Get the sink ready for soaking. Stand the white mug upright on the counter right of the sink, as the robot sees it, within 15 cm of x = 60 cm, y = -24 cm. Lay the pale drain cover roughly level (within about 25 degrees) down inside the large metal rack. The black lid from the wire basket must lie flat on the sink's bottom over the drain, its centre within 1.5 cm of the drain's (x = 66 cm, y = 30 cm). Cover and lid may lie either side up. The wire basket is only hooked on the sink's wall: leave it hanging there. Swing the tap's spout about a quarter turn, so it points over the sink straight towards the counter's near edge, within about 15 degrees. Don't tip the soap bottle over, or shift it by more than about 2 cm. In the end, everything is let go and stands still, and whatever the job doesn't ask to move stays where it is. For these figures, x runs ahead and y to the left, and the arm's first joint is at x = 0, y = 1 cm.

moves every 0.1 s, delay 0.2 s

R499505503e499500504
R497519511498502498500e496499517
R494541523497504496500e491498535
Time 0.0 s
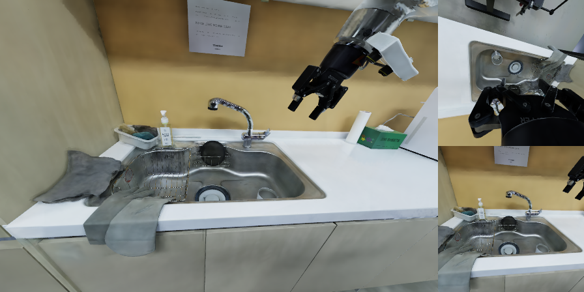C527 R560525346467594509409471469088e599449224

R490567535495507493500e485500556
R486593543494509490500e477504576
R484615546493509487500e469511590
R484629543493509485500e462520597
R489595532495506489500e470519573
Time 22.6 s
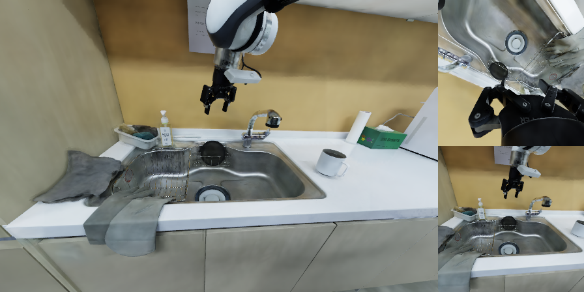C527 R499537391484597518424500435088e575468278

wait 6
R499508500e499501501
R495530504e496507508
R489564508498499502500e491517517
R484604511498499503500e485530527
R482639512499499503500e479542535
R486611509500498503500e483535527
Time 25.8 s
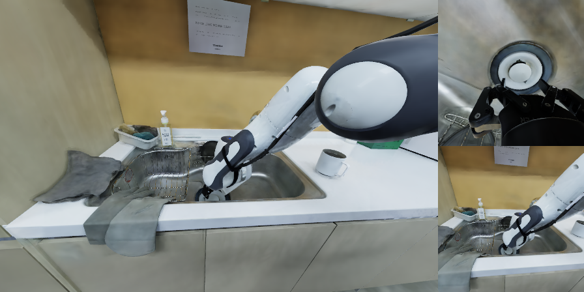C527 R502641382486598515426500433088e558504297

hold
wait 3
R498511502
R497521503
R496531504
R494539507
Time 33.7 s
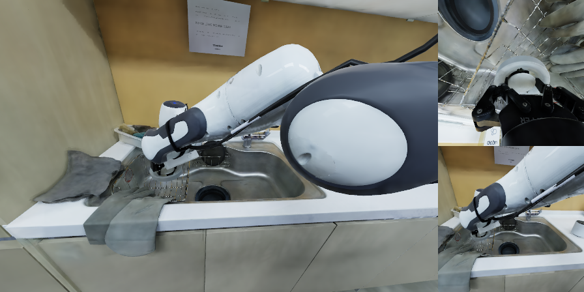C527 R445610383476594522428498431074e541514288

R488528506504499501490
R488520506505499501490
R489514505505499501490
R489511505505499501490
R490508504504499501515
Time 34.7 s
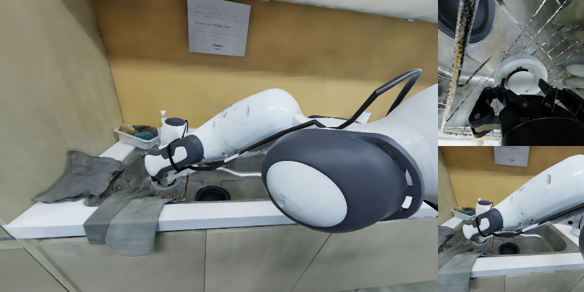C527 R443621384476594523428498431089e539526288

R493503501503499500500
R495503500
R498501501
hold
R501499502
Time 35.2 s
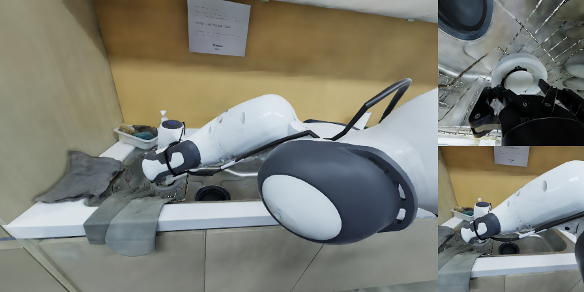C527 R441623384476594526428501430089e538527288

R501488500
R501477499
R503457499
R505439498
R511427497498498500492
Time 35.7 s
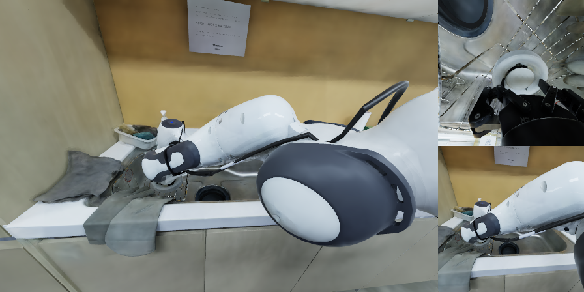C527 R440619386474593528428501430089e538525287

R518424496498496500492
R525425495497493500483
R528429494497490500490
R525452488496490499492
R519474482495492498500
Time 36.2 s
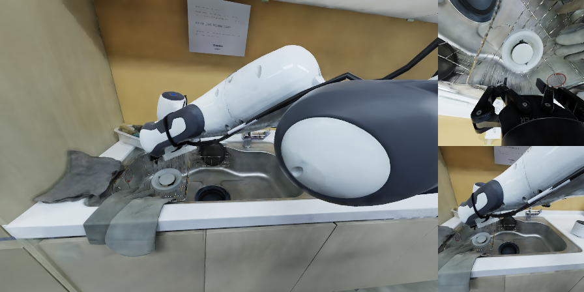C527 R441591393470590532429501429069e541512287

R513493478495494497500
R508503477495494497500
R506504479495495497500
R506501482496495498500
R507499485496496498500
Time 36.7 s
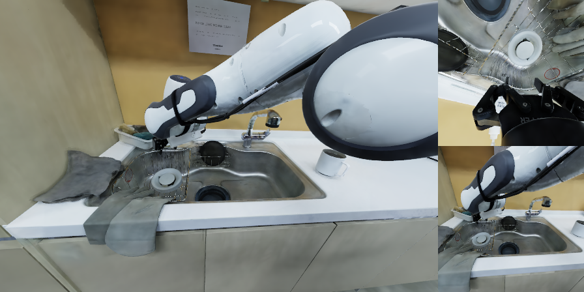C527 R444585392469590530432501426070e545503287

R508501488497498498500
R507504492497499498500
R505506495
R502506498
R500504501
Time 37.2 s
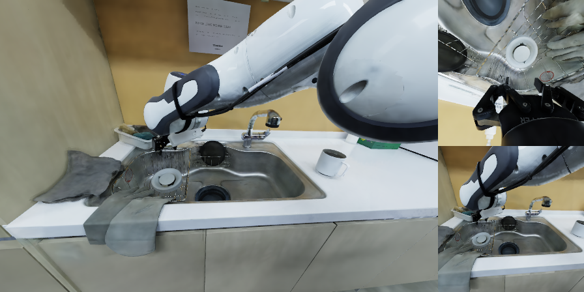C527 R446583388469592526435500424070e546500287

R498502503
R497500503
R497500503
R497500503
R497500503
R497500503
R497500503
R497500503
R498501503
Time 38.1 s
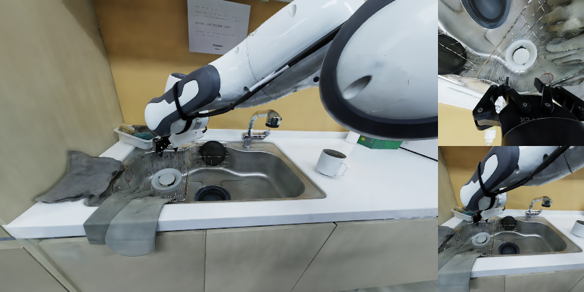C527 R447584388470592526435500424070e546499287

R498502502
R499502501
hold
hold
hold
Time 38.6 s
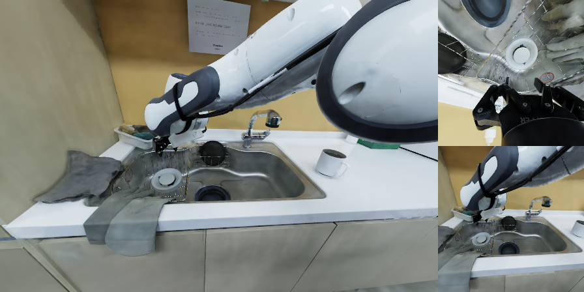C527 R446585388470592526435500424070e546500287

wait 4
R502501502501499500500e501499500
R509502510504497498500e502500502
R519504523508492496500e505502505
R532507539514487493500e509504509
R544509554519483491500e512507513
R554511564523479488500e515509516
R561512567525475485500e517510517
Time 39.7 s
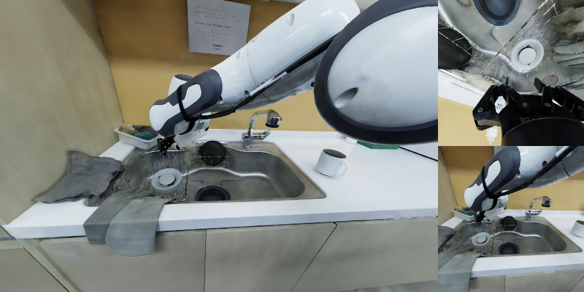C527 R452585396471591531442509419070e548501289

R565512567526473482500e519511518
R566511564526471480500e520510517
R566509560526471479500e521510517
R564508554525471478500e520509515
R561507547523472478500e520508514
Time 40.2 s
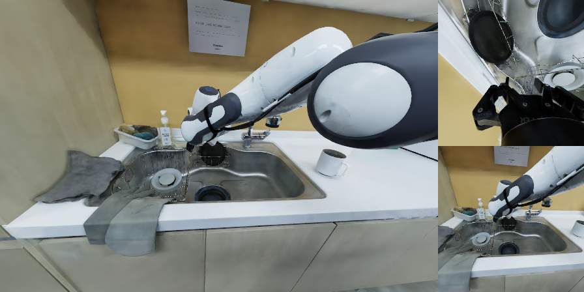C527 R476590421478584549474543413070e554506295

R555506539520474479500e518506512
R546504531517478481500e516505510
R536503522514482484500e512503507
R523501514510486489500e508501504
R511500506507490493500e505499502
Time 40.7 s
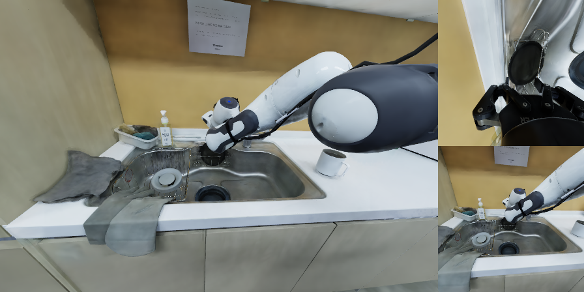C527 R498592437482577562513564424070e560509300

R504499501505494496500
R501498499504496498500
R501499499503497499500
R502499499503497499500
R502499499503497499500
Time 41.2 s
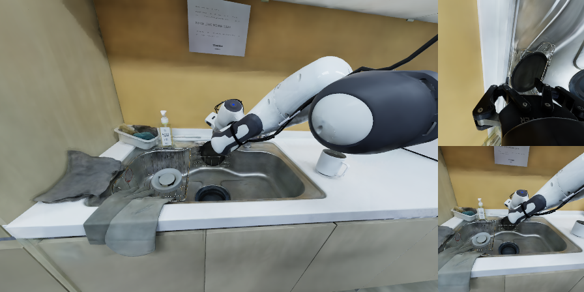C527 R500592438482576563518565426070e562510301

R502500499502498499500
R503500499
R502499499
R501498499
R501497499
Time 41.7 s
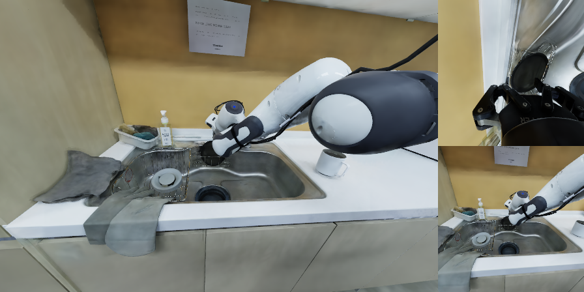C527 R500593438482574564521567429070e562510301

R501497499
R501498499
R501499498
hold
hold
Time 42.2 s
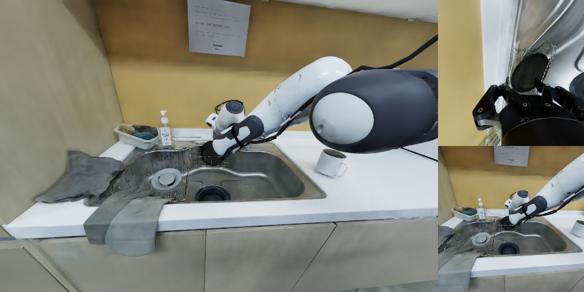C527 R500592438481574564521567429070e562510301

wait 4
R499506506
R498512511
R497517516
R495522521
R494522522
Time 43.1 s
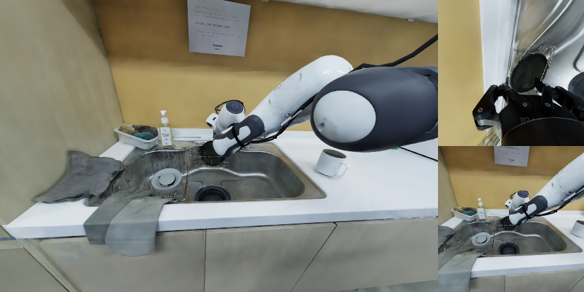C527 R501593438482575564521566428070e562511301

R493520521
R493518519
R493516518
R494513514
R495511510
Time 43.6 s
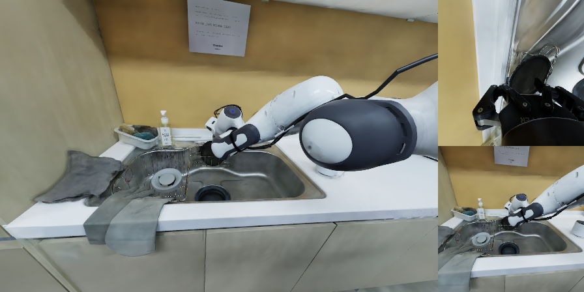C527 R500599442483575564522566428070e562520303

R497510506
R497509504
R498506498497501502500
R498504492495503501500
R499503487493504501500
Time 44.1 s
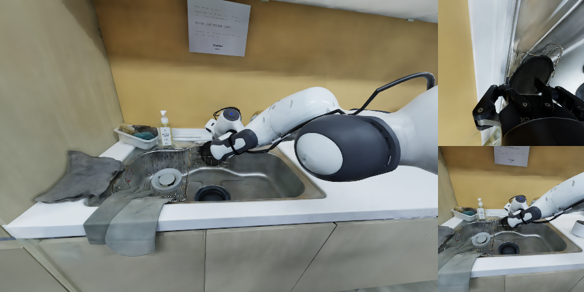C527 R500601443483575564522567429070e562523303

R500502481491505500500
R500501475489507499500
R500501469487509499500
R501503465486510499500
R503505463486511499500
R508508464487511499500
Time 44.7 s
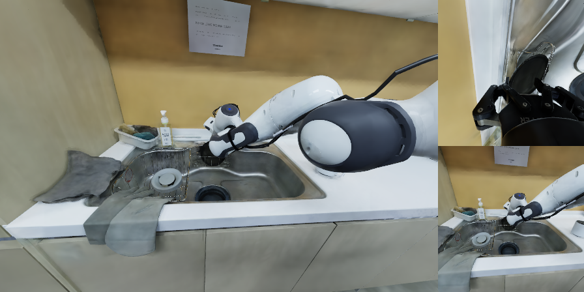C527 R499599438487580559519561423070e561517302

R511511465487511498500
R513512467488511499500
R513509470490510499500
R509508479493508500485
R507511486494506500485
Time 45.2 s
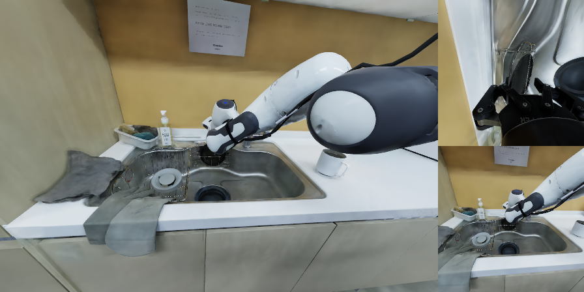C527 R502600429493586551513551415070e560509299

R503512489495505500460
R501509493497504500460
R499505496498504500460
R498503497498504501460
R497502497498504501463
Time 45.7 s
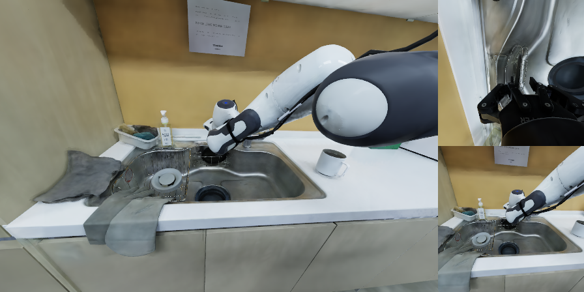C527 R504602426495588548511548413032e560506298

R497502497498504501473
R497501498499503500483
R498503498498502500489
R498507497498501500490
R499507498498501500491
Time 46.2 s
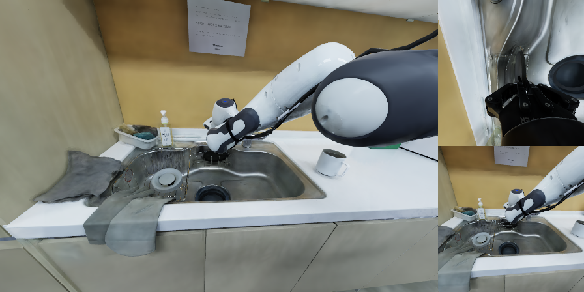C527 R503601426496588548509548413010e559506298

R499507498499500500491
R500507498
R500507498
R500507498
R500507498
R500499496
R500491494
R500477491
R500463488
R501448484
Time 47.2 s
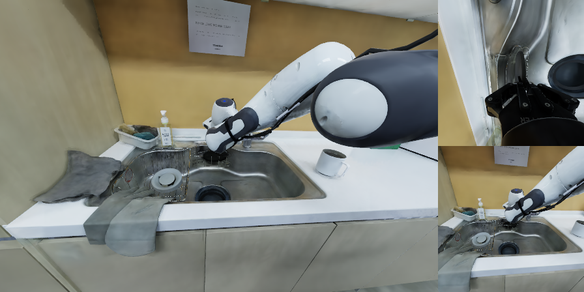C527 R503601426496588547508547412010e559504297

R502435483
R502428475500497501491
R502426469501494501491
R503430458500491500491
R503434449500487500491
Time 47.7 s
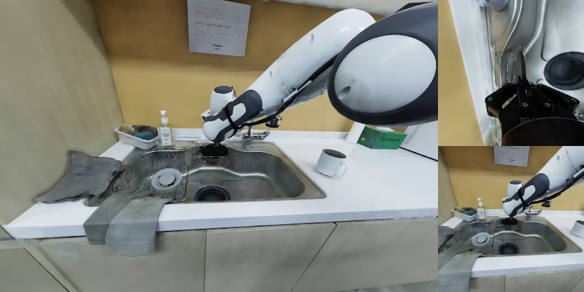C527 R501587421496589545507545411010e560495293

R505450459501488499491
R507463472502491500491
R509474485502493500491
R508481495503494500491
R505482500504494501491
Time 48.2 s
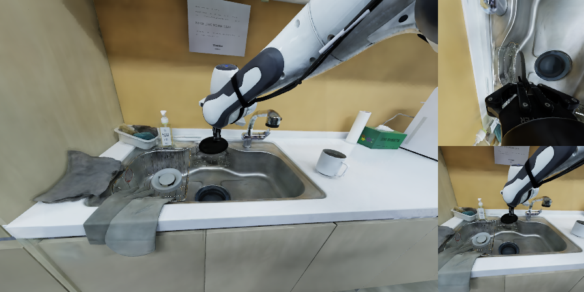C527 R501575408494591542513542410010e563480285

R504481503504495501491
R502480504504496501491
R502484503504497501491
R500491502503498501491
R499498501
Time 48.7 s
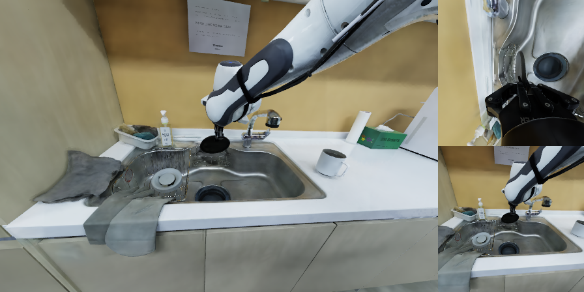C527 R502571408492590543517544412010e565477284

R499503501
R499504501
R500502502
R499501503
R499500503
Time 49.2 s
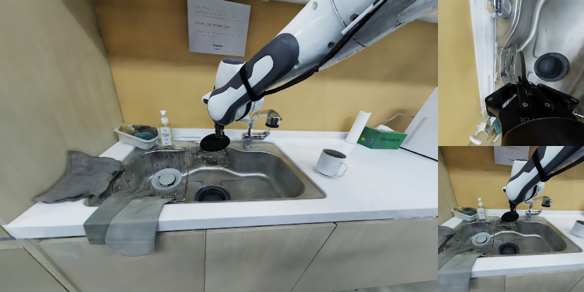C527 R502570407491589544518545413010e566476283

R499501503
R499501503
R499500503
R499501503
R498505502e498504503
R494517499500497501491e497506505
R490535494501493502491e494510507
R486554486502489502491e492514509
R486571477502485503491e490517510
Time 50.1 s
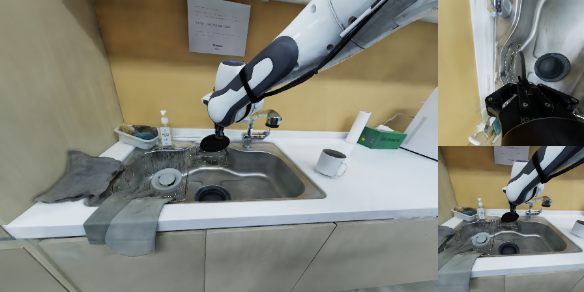C527 R502572407490589545519546413010e566478284

R488580468503484503491e488519510
R493580463504483502491e487520509
R499575460505484501491e487519508
R506566460506486500491e487517505
R511553463506488500491e488514503
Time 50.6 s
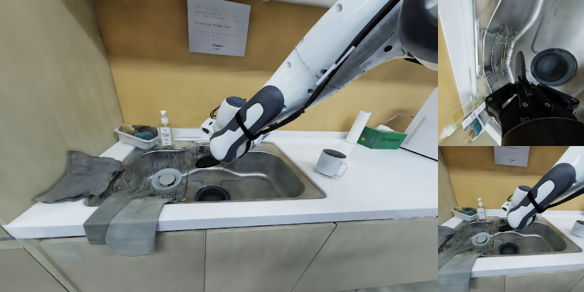C527 R497601398477586546532551420010e563485288

R514540469506491499491e489510501
R513524478505494498491e491505499
R509510487504496498491e494500497
R506501494502498497491
R505497498502499497491
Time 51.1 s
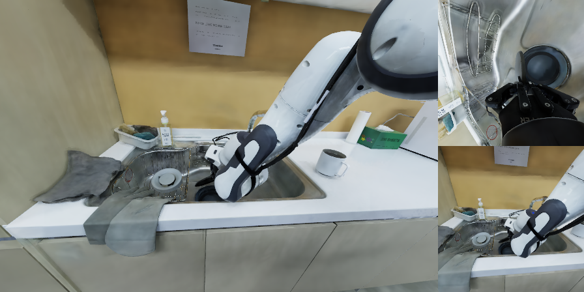C527 R499618387470583548539556427010e560491291

R505496499501499497491
R505496499
R505497499
R504497498
R503497497
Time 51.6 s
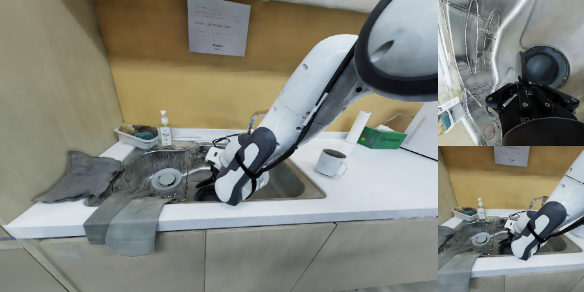C527 R500618387471582549541557428010e559491291

R502497497
R502498497
R503499498
R502501499
hold
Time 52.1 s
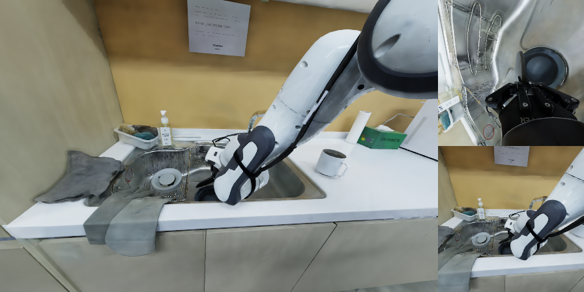C527 R500617387472582549542557429010e559490290

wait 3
R499504502
R498507504
R496509506
R495511508
R495510508
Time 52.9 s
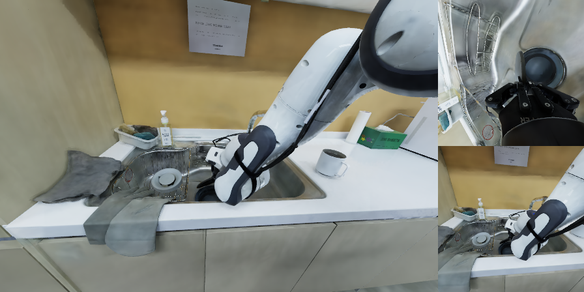C527 R501617386472583548542556428010e559490290

R495509508
R495508508501500501514
R495507508501500501505
R495506508501500501505
R496506507
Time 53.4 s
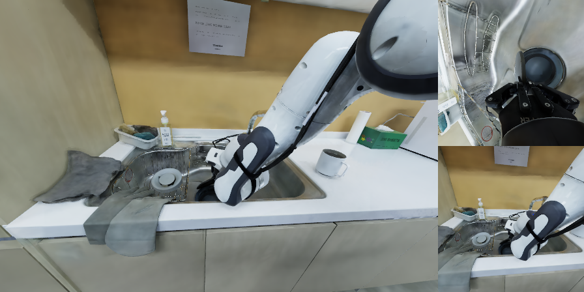C527 R500618386472583548542555428018e558491290

R497505505
R498504503
R499501501
hold
R500498499
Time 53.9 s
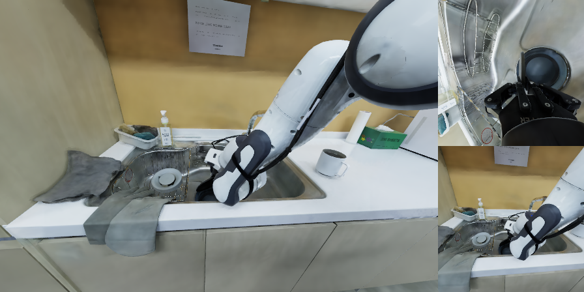C527 R499620388472583549542556429014e558493291

R500498499
R500498499
R501502497498500499507
R502507495495500498507
R504513491492500496513
R506517488489500494507
R507521486487500492516
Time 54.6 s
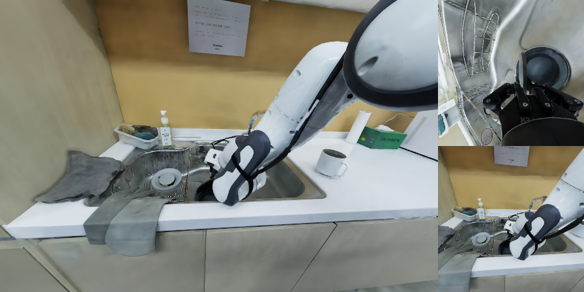C527 R500622387473584547542554427023e558493292

R508524485486499491511
R507527485485499491523
R507530486485499491514
R506532489486499492529
R505534491486499492519
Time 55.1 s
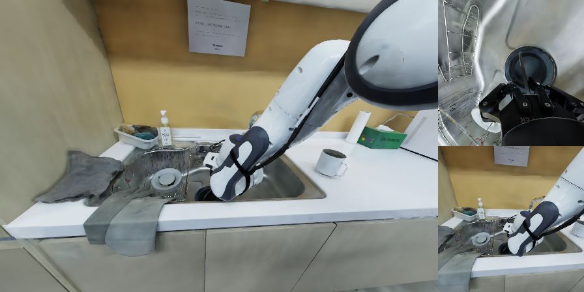C527 R502630382482593532546537419050e559494293

R503533494487499493529
R501532497489500493523
R502525496491500495519
R502519494493500496509
R504512491495499497505
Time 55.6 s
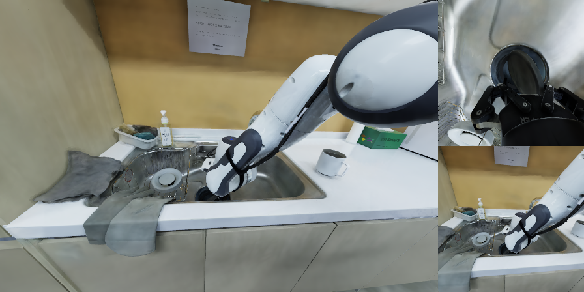C527 R504640379489598518549521415084e558500295

R505507490497499498500
R507503488498499498500
R509502485
R508492486
R507482489
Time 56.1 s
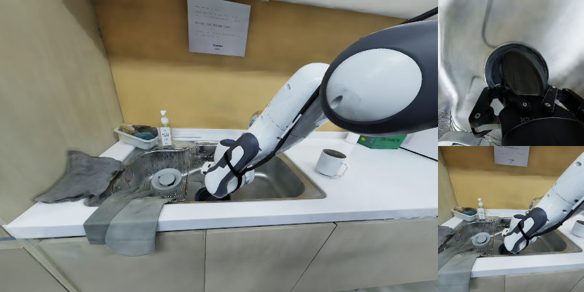C527 R505643377491598515549518415088e558501296

R504462494
R503446496498500499500
R502434496497500498500
R503427496496500498500
R504426495496500497500
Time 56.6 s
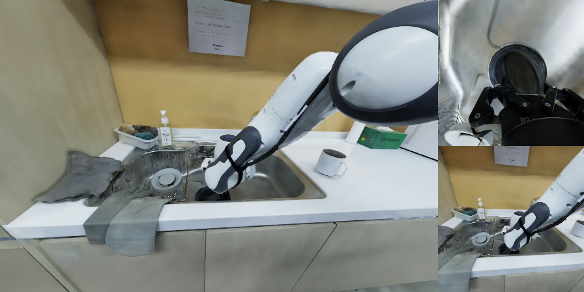C527 R503631380491598516549519415088e559495293

R504427494496499497500
R504430494496499497500
R503432494495499498500
R505453493496500498500
R506472493496500498500
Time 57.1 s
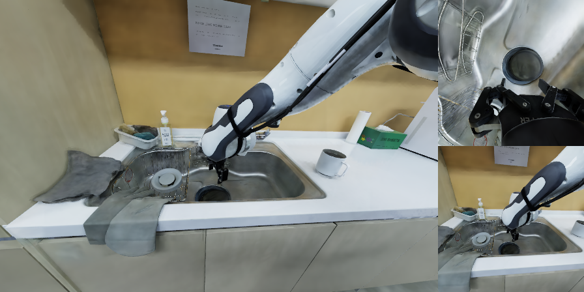C527 R502607382492599515549517415088e562484288

R506490492497500498500
R505500491497500498500
R505502491497500499500
R505502492
R504501493
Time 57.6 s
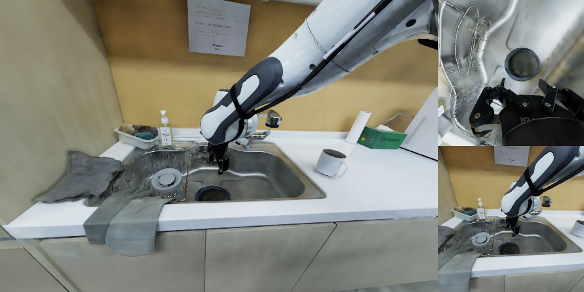C527 R502599382492599514549516414088e564480285

R503500495
R502499497
R501498498
R501498498
R501498499
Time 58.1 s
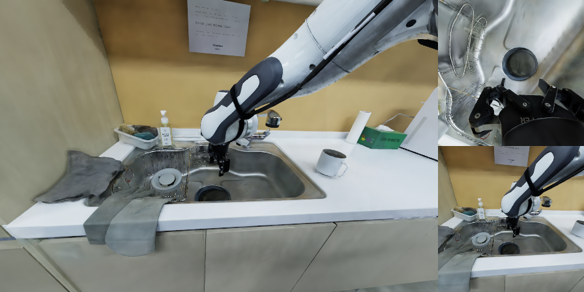C527 R503600380493599512549514414088e564479285

R501498499
R501498499
hold
hold
hold
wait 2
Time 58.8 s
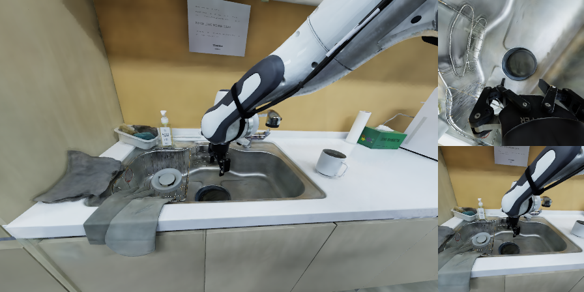C527 R503600380493599512549514414088e565479285

R506512493496498496484
R513523485491496493484
R515529483489495492487
R517536484488494491482
R517540485487494490485
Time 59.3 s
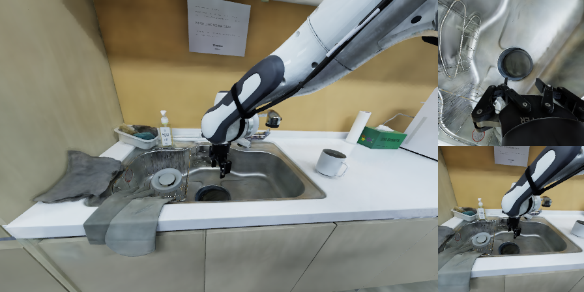C527 R507603375498600504552505415072e564480285

R515538489488494490485
R515540490488494490475
R516541491488493489484
R515538493489493489485
R516540494489493489479
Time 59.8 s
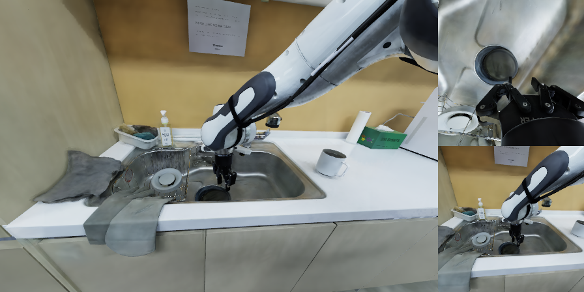C527 R514615365509599486558483420047e563485289

R517542493489493489485
R516541494489493489487
R512545499493495491500
R507548505496496493500
R503539509499497495500
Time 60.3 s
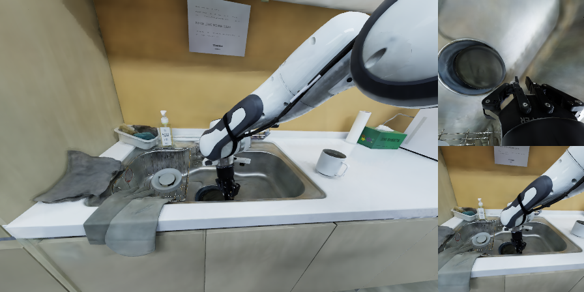C527 R521627357521593470560464429026e560495294

R501532511501497495500
R500526513502498496500
R500522513502498496500
R500521512503498496500
R498518514503498496500
